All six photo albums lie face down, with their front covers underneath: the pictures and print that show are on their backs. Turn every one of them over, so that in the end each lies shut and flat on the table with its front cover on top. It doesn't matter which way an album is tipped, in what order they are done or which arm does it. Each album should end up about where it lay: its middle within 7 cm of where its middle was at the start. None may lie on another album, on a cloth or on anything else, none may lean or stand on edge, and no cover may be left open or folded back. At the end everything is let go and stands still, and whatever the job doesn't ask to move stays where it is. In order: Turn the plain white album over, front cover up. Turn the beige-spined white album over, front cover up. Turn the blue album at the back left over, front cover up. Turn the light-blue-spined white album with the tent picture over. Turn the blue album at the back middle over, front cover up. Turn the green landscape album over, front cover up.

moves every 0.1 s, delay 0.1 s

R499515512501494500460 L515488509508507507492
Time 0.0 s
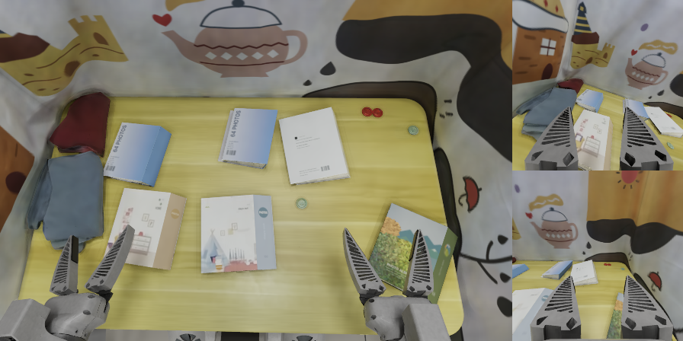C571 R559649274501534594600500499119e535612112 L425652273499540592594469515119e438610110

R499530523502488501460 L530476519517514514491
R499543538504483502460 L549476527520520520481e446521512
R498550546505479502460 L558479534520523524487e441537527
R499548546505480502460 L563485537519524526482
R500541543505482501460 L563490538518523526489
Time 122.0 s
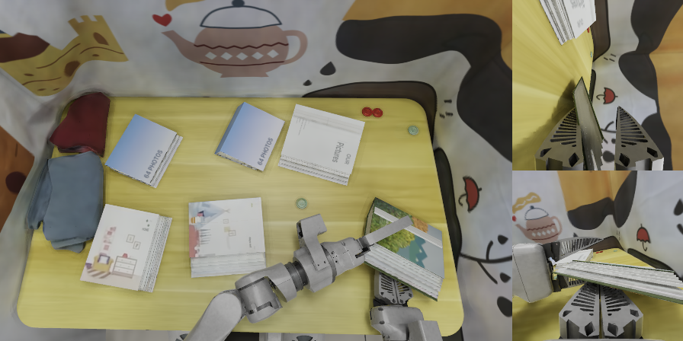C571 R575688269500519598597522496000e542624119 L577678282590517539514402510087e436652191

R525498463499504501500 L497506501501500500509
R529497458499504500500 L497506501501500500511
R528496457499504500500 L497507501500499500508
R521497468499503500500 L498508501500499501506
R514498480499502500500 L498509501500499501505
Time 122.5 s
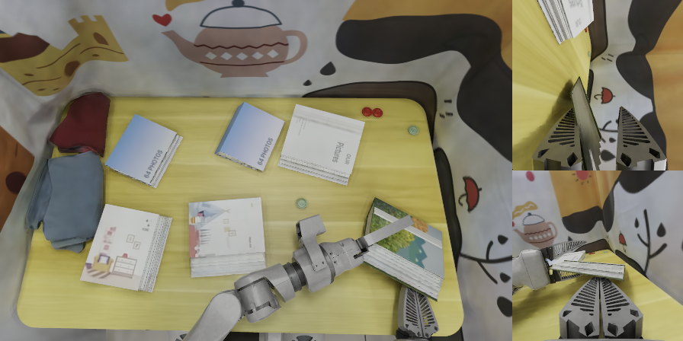C571 R586685253505519598597523491000e542617114 L577677281591514539511401509095e436652191

R508496492 L497509502500500502505
R506494498 L497509502
R505492501 L497509502
R505491502 L497509502
R506490503 L497509501
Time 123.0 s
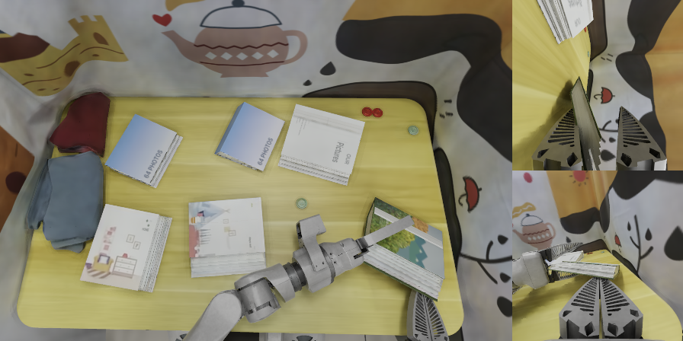C571 R589684250505520598597523490000e542614112 L577677281591513539511401508096e436652191

R507488504 L497509501
R507487504 L497509501
R508487504 L497510501
R508486505502502499500 L498511500
R508486505503502499500 L498512500
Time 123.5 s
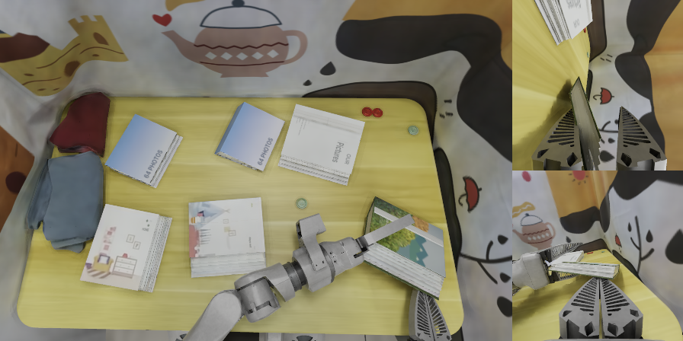C571 R589683251505522597597523490000e543612111 L577676282591513540511401508097e436652191

R508487504503502499500 L497513499
R507488503503501499500 L497513498
R507488503 L497514498
R507489503 L497514498
R507489503502502499500 L498514498
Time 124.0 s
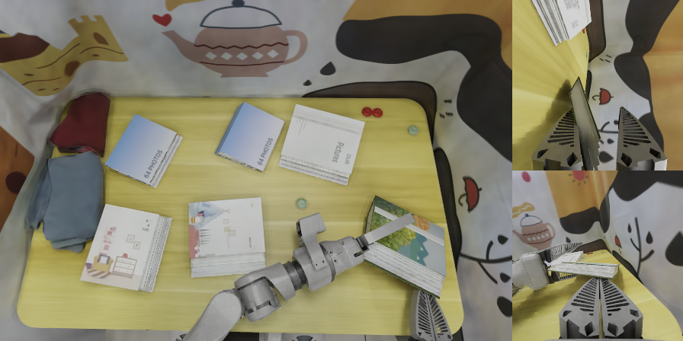C571 R589682251505522598597523490000e544612111 L577675282591513540510401508097e436652191

R507489503502502499500 L498514498
R507489503503502499500 L497514498
R507489503503501500500 L497515498499500503500
R507489503503501500500 L497514498
R507489503503501499500 L497514498
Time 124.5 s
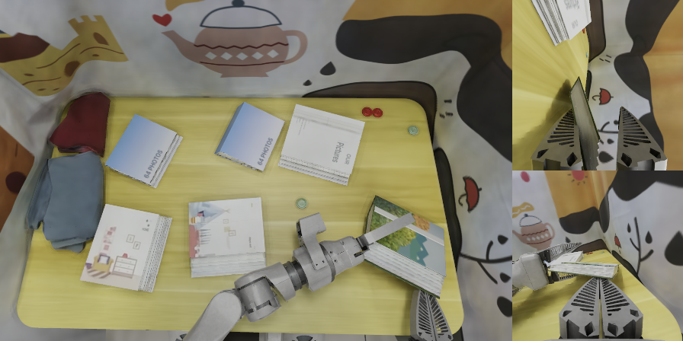C571 R590682251505522597597524490000e544612111 L577675282591513540510401508098e436652191

R506489503503501499500 L498515498499500503500
R506489504503502499500 L498514498
R506488504503502499500 L497514498
R506489503502501499500 L497515498
R506489503 L497514498
R506489503503501499500 L497515497499500503500
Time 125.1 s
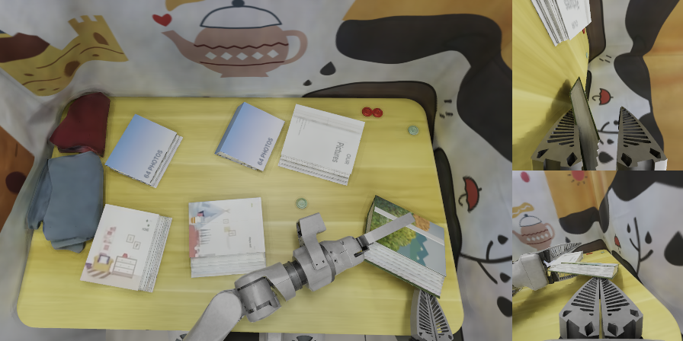C571 R590682251505522597597523490000e544612111 L577675283591513540510401508098e436652191

R506489503503502499500 L498515497
R506489504503502499500 L498514498
R506488504503501499500 L498514498
R505488504503501499500 L497514498
R505489504 L497514497499500503500
R505489503 L498514497499501503500
R505489503 L498515497499501503500
R505489503 L498515497499501503500
R505490503 L498515497499500503500
R505490503 L498515497499500503500
R503493502502501500500 L498511497499500502500
R501497501501500500500 L499506498500501501500
R499500500 L500504499
R498503499500500501500 L500502499500501500500
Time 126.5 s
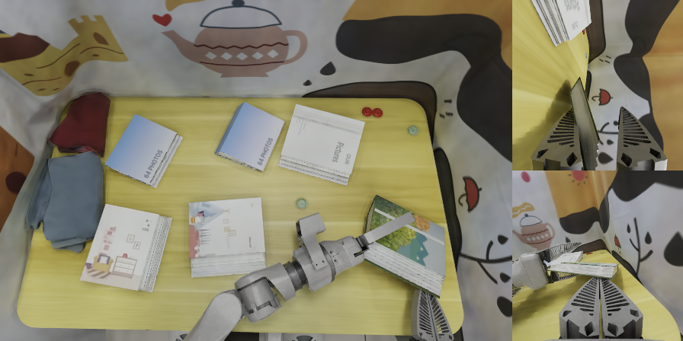C571 R590682251505522598597523490000e544612111 L577675283591512541510401508098e436652191

R498502490 L499503498500500500495
R498502481501500500500 L499504498500500500494
R500499467 L498506499500500501485
R502498458501502500500 L497506501500500500489
R503498457 L497506501500500500484
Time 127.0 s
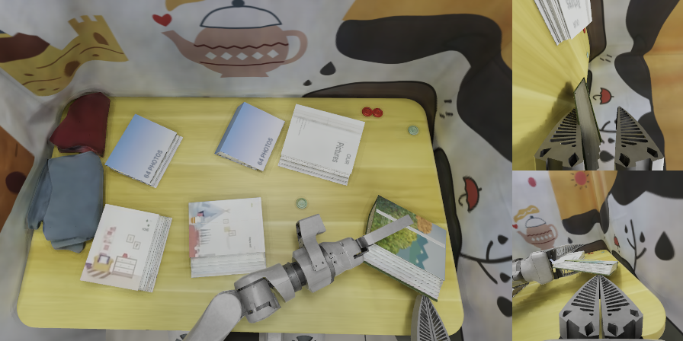C571 R589682243504520598597523491000e542609110 L577676282591513540511401508083e436652191

R502500460 L497505501500500500489
R500501471 L498502502500500500488
R501501479500501500500 L498502502500500499494
R500501488 L498501502
R500502494 L498499503
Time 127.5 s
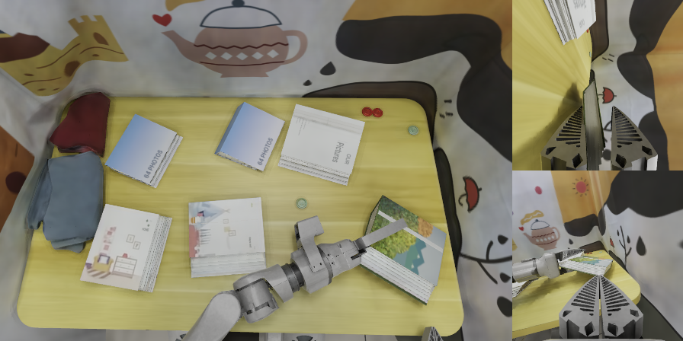C571 R590680229506519598597523490000e538604107 L576679281591513539511401508062e435652191

R499502498 L499498503
R499502498 L499498503
R499502498 L499498503
R499502498 L499499503
L499499502
hold
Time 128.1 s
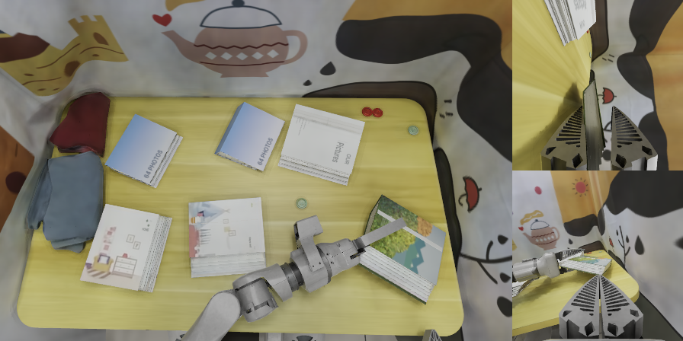C571 R590681228506519598597523489000e538603107 L576679282591513540511401508062e435652191

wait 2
R504489514496502501500
R509478528491504502500
R511478544487505503500
R512484552484506504500
R511493557483506505500
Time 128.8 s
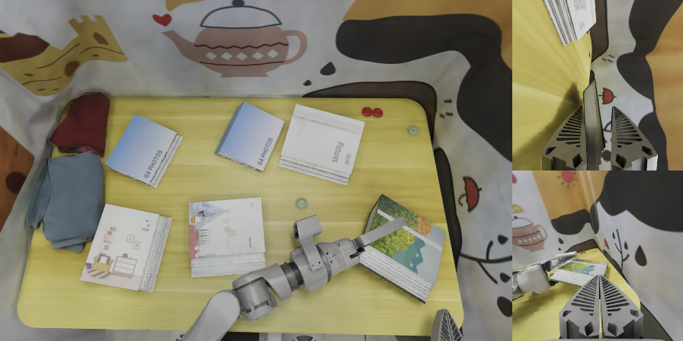C571 R596674240514532594594524478000e543597105 L576679282591513540510401508062e435652191

R508501558484505505500
R506508556486504505500e547558531
R505511553488503504500e544567545
R504513543492503503500
R504512535495502501500
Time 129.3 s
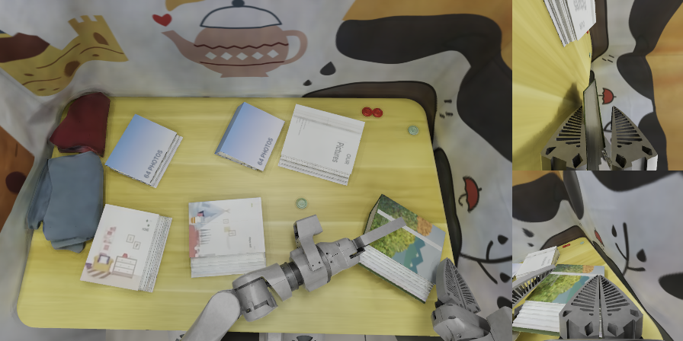C571 R603680263520557579588525460000e563614114 L576679282591513540510401508062e435652191

R504513519
R501511509
R501510502
R502507502
R502506502
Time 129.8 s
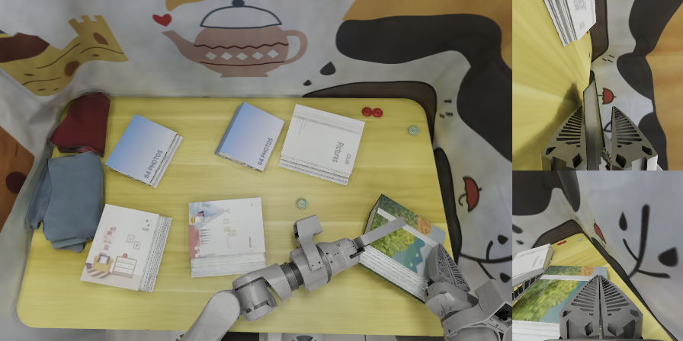C571 R603686270520560577587525458000e567624123 L575679282591513540510401508062e435652191

R501508501
R501506500
R501505499
R501504499
R501504499
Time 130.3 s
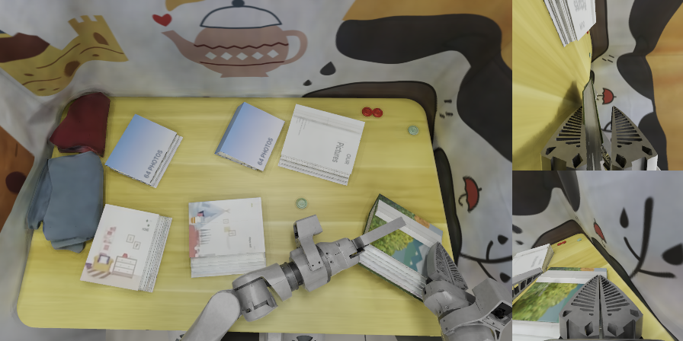C571 R603687271520559578587525458000e567624123 L575679282591513540510401508062e435652191

R501504498
R501504498
R501503498
R501503498
R501504498
R501504498
R501504498
R501504498
R501504498
R501505498
R500507498
R500507498
R500508497
R500508497 L499499500
R500507497 L498499500
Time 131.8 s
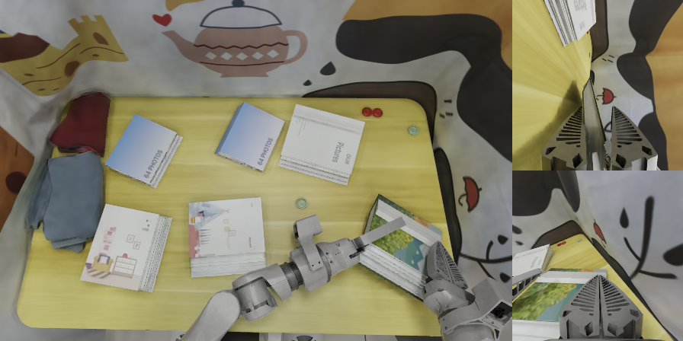C571 R604687271521559578587525458000e567625124 L575679282591513540510401508062e435652191

R500507496 L495498501
R499507496 L492498503
R499507496 L490498504
R500507496 L490498505
R500507496 L490498505
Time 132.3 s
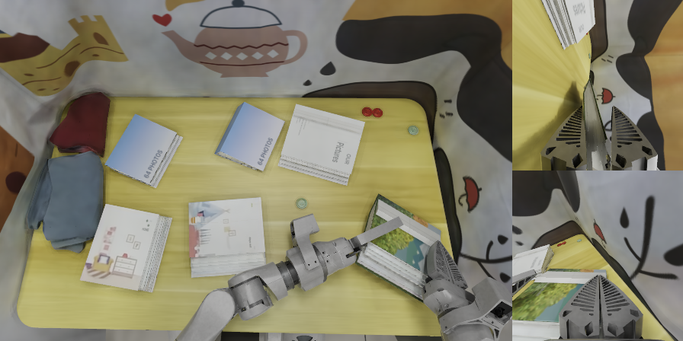C571 R604687271521559578587525458000e567625124 L573678282591513539510401508062e433652191

R500507496 L490498505
R500507496 L491498504
R500507496 L493499504
R500507495 L495500503
R500507495 L497501503
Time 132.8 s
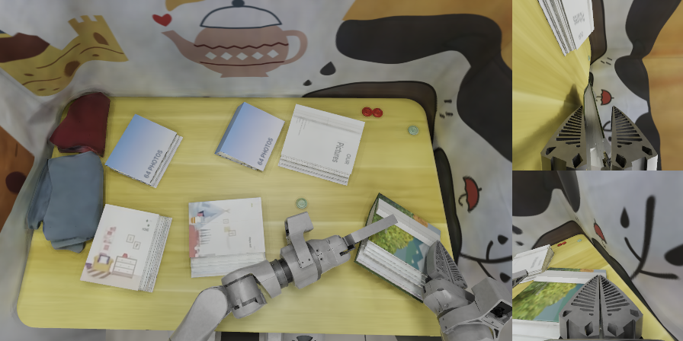C571 R603687271521559578587526458000e567625124 L570677283591513539510401508062e431652191

R500507496 L498501502
R500507496 L498501502
R500507495 L498501501
R500507495 L498501501
R500507496
R500507496
R501507495
R501507495
R500507495
R500507495
R500507495
R501506495 L498500501
R501506496 L496499501
R500506496 L494499501
R501505495 L492498502
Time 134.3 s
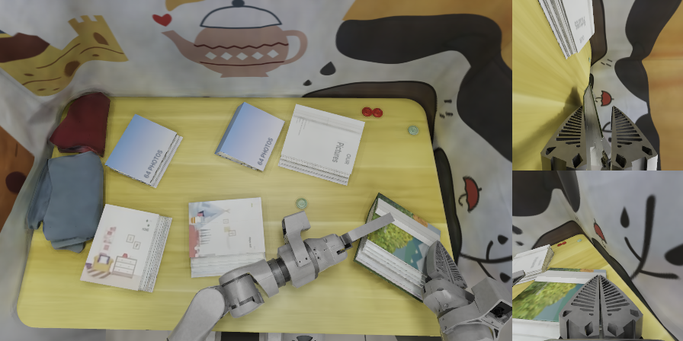C571 R603687271521559578587526458000e567625124 L569677284591513540510401508062e430652190

R501505495 L491500502500500501500
R501505495 L491502502
R502505496 L491505502
R502505496 L491507502
R502504496 L491509502
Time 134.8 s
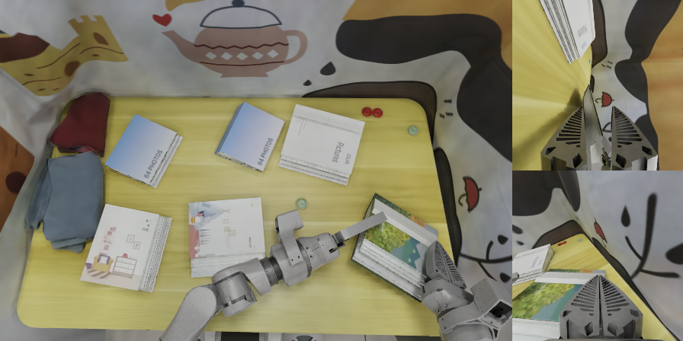C571 R603688271520559578587526458000e567625124 L565677284591513540511401508062e428652190

R502503496 L491511502
R503503496 L491510503
R503503497 L491509503500500502500
R503502497 L491507503
R503501498 L490505502
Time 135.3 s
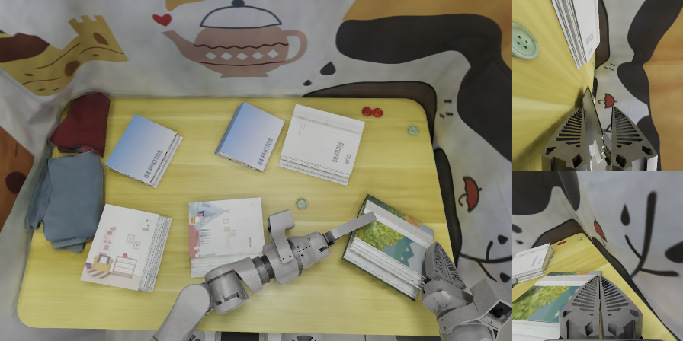C571 R603688271520560578587525458000e567625124 L561681285591514540512401508062e425652190

R502500499 L489504502
L489502501
L491500500
L492500499
L496500498
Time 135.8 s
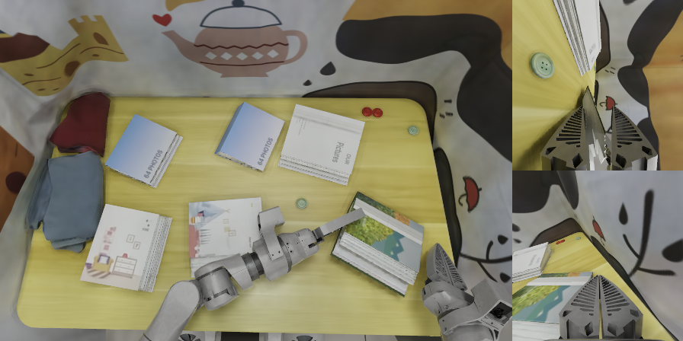C571 R604689270521560577587524458000e567625124 L555682287590515540512401508062e422651190

L500501497
L501501497
L501501497
L501502497
L502502497
L502502497
L501501498
L501501498
hold
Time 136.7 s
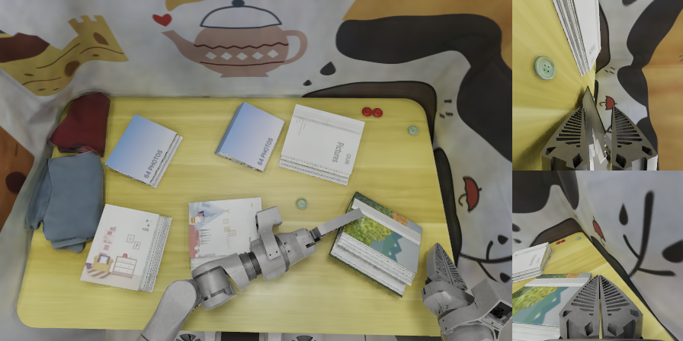C571 R604688270521560577587524458000e567625124 L554681287590515540512401508062e422651190

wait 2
R500495500
R500489500
R495483501
R490479502498500499500
R479483505496499497500
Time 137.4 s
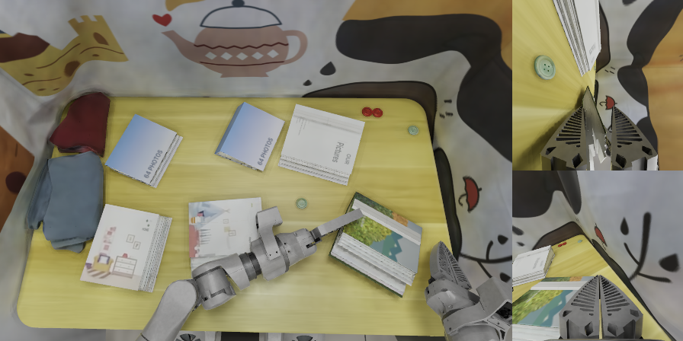C571 R603683271521561577587524457000e568625125 L554682287591515540512401508062e422651190

R470486510495499496500
R466495513495499496500
R468499514496499496500
R478506510498499497500
R488511507e485512508
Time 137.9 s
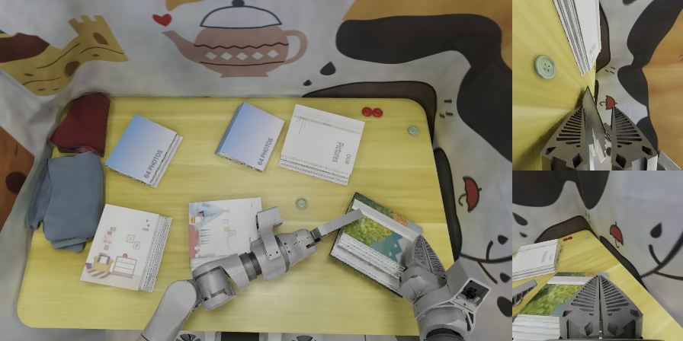C571 R590681274525566571589514456000e570632133 L554682287591515540512401508062e422651190

R497513502e483508502
R497513498
R498511498
R499511497
R500510498e489502499
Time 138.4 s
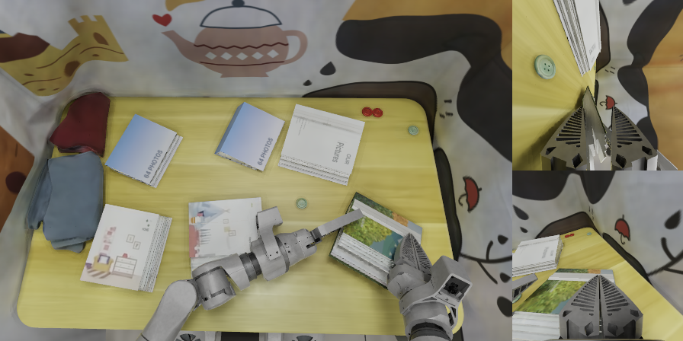C571 R587685275525565572589513457000e565634133 L554682287591515540512401508062e422651190

R500510497e487503499
R499508497
R498506497
R498506497
R498505497
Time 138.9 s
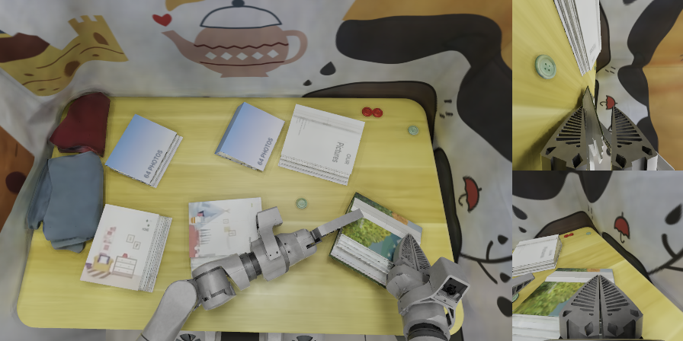C571 R588687275525565572589514456000e562634133 L554682287591515540513401508062e422651190

R498505498
R498505498
R499504498
R499504498
R499504498
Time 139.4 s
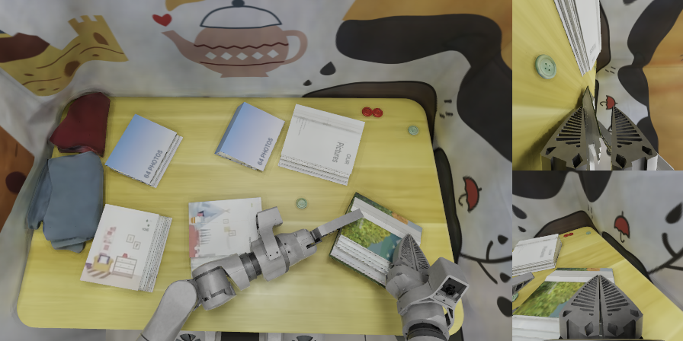C571 R588687275526565572589514456000e562635133 L554682287591515540513401508062e422651190

R499503498
R499503498
R499503498
R499503498
R499503498
R499503498
R499503498
R499503498
R499505498
R499506498
R498507497 L499500501
R498507497 L498500501
R498507497e492503501 L495499502
R498507497e491504502 L493499503
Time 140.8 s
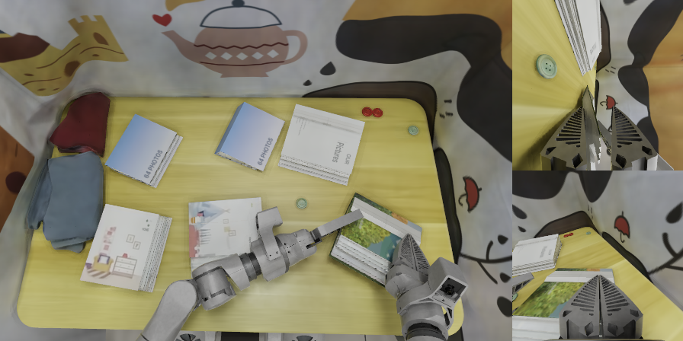C571 R588687275526564572589514456000e561634132 L554682287591515540513401508062e422651190

R500500500500500500500 L500500500
R500500500 L500500500
hold
hold
hold
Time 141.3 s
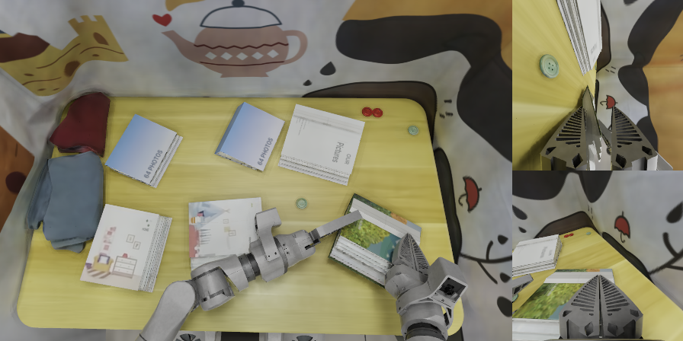C571 R587687275526564572589514456000e559635133 L554682286591515540512401509062e421651190

hold
R500502499
R499503499
R499504499
R499504499 L499500501
R499504498 L496499502
R499504498 L493499503499501500500
R500504498 L491499504
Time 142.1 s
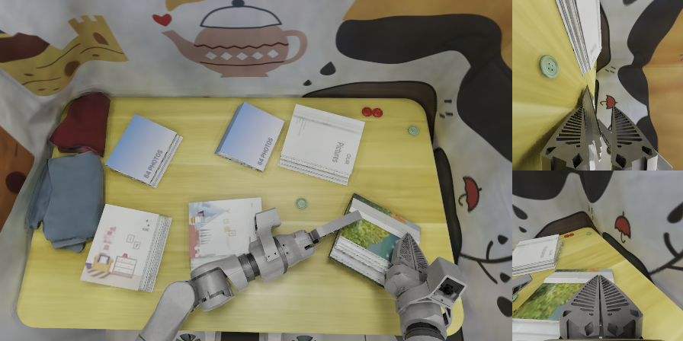C571 R587687275526564573589514456000e559635133 L553682286591515539512401508062e421651190

R500504498 L489499506
R501504497 L488500508
R502504497e494501500 L488500509
R502504497e493501500 L488500509
R503504497 L488500509
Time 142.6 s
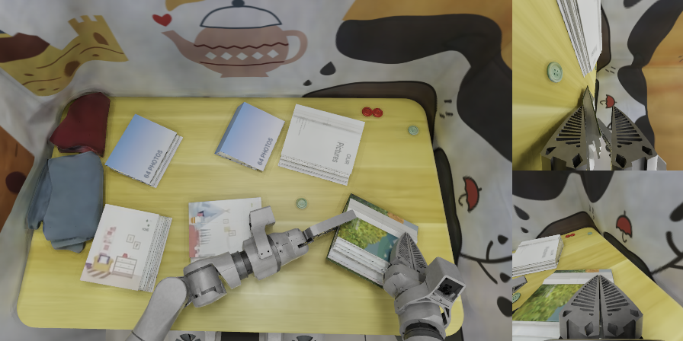C571 R586687276525563573589515457000e558635132 L550682286591515538512401509062e419651190

R503504497 L490500509
R504503497 L491500509501498501500
R504503497 L491500507
R504503497 L491501506
R504503497 L491501506
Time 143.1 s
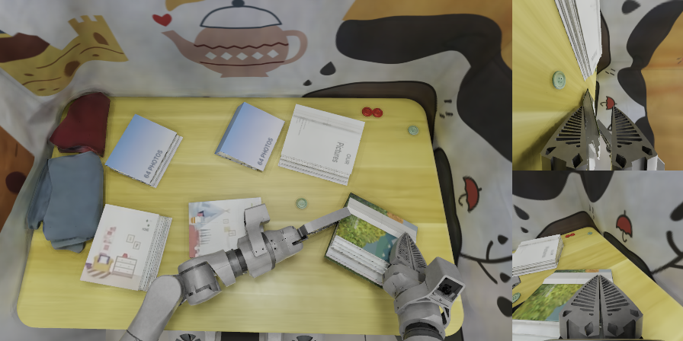C571 R586688276525564573589515457000e558635133 L547682288591515539513401509062e417650190

R504503497 L493500505
R504502498 L496500503
R504502498 L498501502
R504502498
R503501498
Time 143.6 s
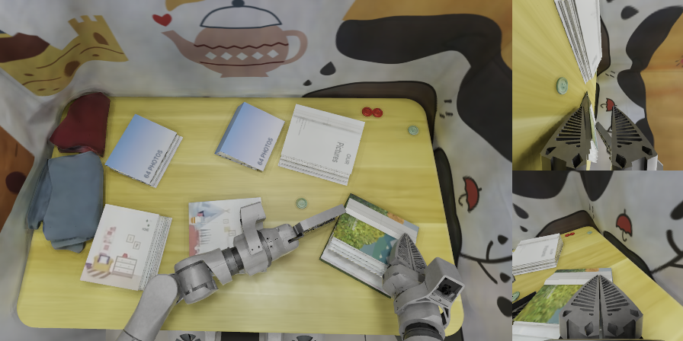C571 R586688275525564573589515457000e558635133 L545682289591515540513401508062e416650190

R503501498
R504501498
R504501498
R503501498
R503501498
R503501498
R503501499
R503501499
R503501499
R500497499
R497492500500499498500
R486485496500497496500
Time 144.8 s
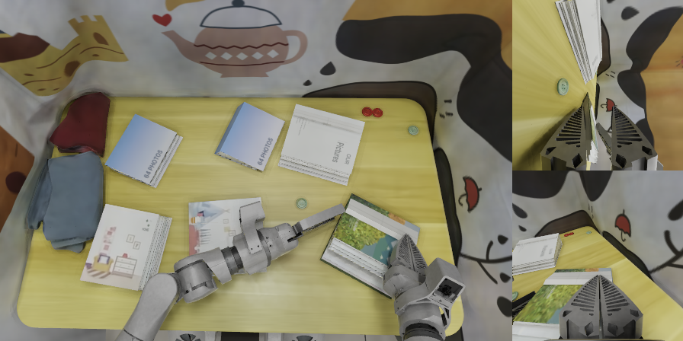C571 R587688275526564572589513456000e557635132 L545682290591515539513401509062e416650191

R476479492501495495500
R471482487501495494500
R469486486501495494500e493483479
R476489490501497496500e492488485
R481495493501498498500
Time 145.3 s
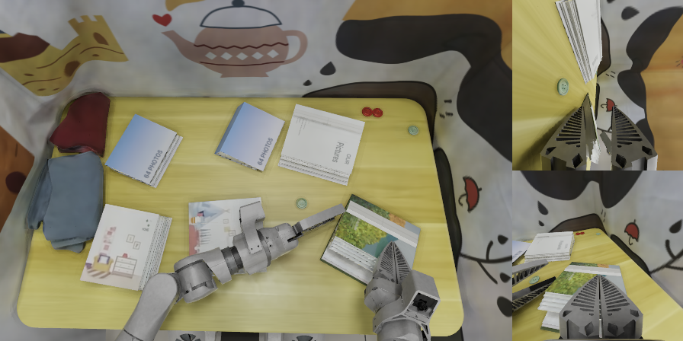C571 R575681270526562574593505463000e556630126 L545682290591515539513401509062e416650191

R483500495501498497500
R489503497
R497507499e493496495
R499507498e490496495
R497508497
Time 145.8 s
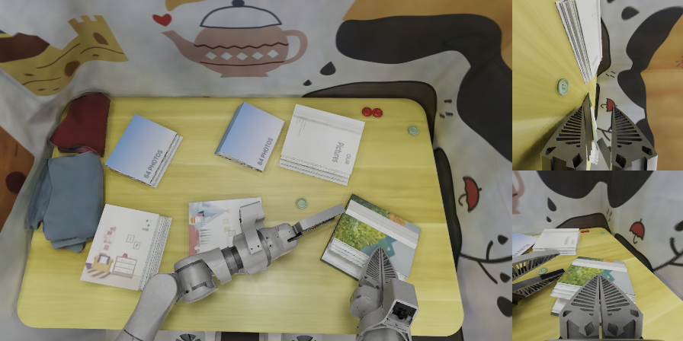C571 R569683267527561575594501466000e555626122 L545682290591515539513401509062e416650191

R497506496
R497505497
R497503497
R497502498
R497502498
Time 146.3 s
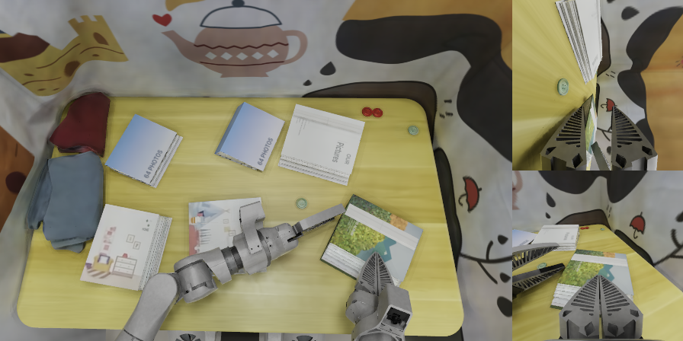C571 R568687265527561574594501465000e554624119 L545682290591515539513401509062e416650191

R497502499
R497501499e495498497
R497501499e494498498
R497502498
R497501499
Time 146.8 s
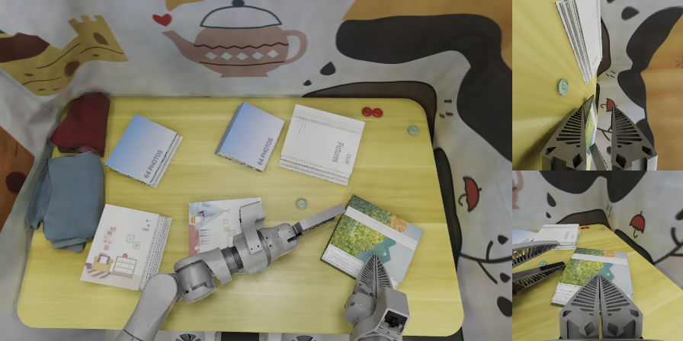C571 R568688264527560575594501465000e553622118 L545682290591515539513401509062e416650191

R497501500
R497501500
R498501500
R498500500
R498500500
R498500500
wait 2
R498501499 L496500496498501504478
R498502498 L493500493497502507478
R499502499 L491502487496503510467
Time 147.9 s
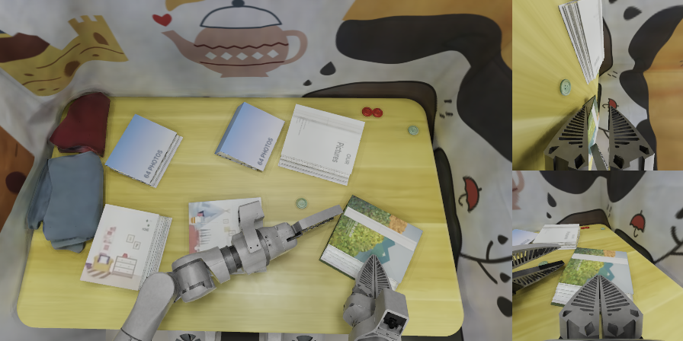C571 R567688263527560575594502465000e552622118 L544683289590520539517402510043e415650190

R500502499 L490507483494504513478
R500497500 L490511480494504515475
R501492501 L491514479494504516488
R504482498501499500514 L494514483495503513500
R510473495503498498513 L497511487497502509500
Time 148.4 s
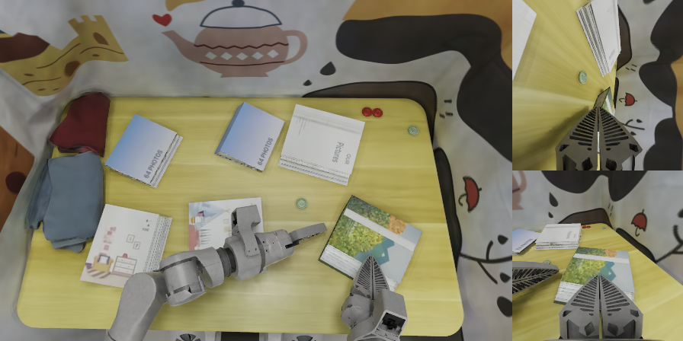C571 R566687263525561575594503466001e553619116 L538689281584546530542411519000e414650188

R513470487506496497540 L502506491498502505500
R517469482508494497531 L503503495499501503500
R518471478508494496540 L510500497
R517472477508494496533 L517498497
R514480481506495497534 L518497499
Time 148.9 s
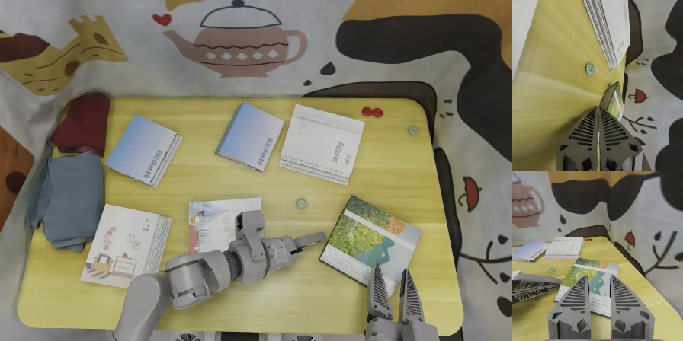C571 R572673257520551584597504474058e558600106 L540692277581553526549415520000e416650189

R511486486504496498519 L516499499
R508491494502498498509 L516499499
R505495498 L516499499
R503496501 L516499499
R503495503e493502499 L516499499
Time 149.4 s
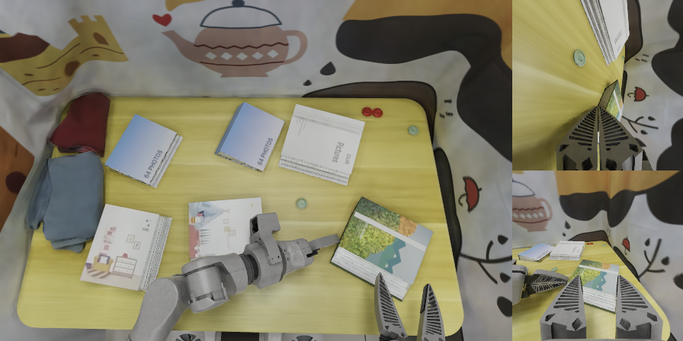C571 R575669252517547587598503479083e559586102 L547692276581553526549415520000e421651190

R503495503e492503499 L516498499
R503496503 L516497499
R501497502 L514497499
R501498501 L512498500
L503497501
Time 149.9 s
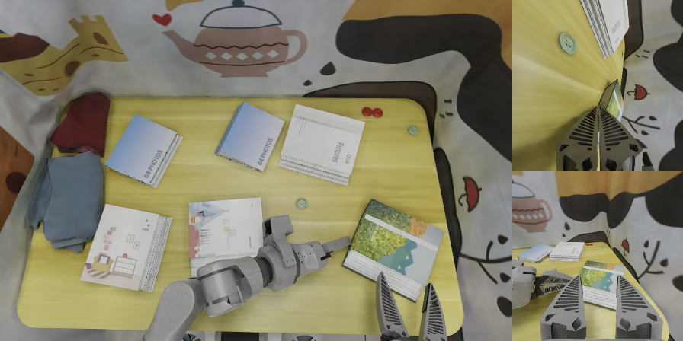C571 R575668252517546587598503479083e558587102 L554692275580553526549415520000e424652190

L496495502
L487486504
Re492502499 L482480503
Re492502499 L484482502
L487487500
